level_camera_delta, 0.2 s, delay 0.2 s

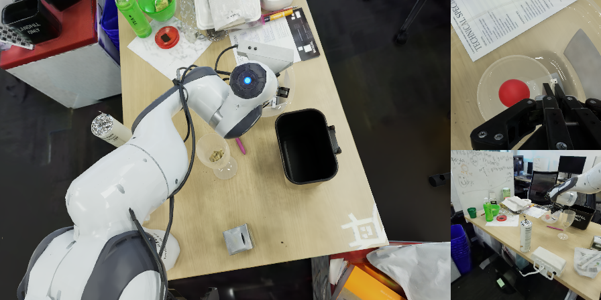R 9 756 425, 12 89 44, 94 3 -33, 6. Camera 825, -16 94 29, 99 17 0

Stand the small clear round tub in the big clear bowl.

R502495503502499501494
